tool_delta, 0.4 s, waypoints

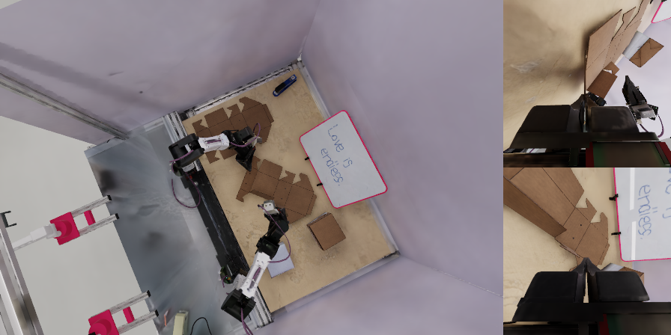R 152 1364 -79, 22 64 74, 83 -53 21, 0. L -8 1428 126, 53 64 -56, 67 -72 -19, 2. Camera 1490, 0 100 9, 100 0 0

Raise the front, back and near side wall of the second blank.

R506514513515494544500 L502501501499507507498
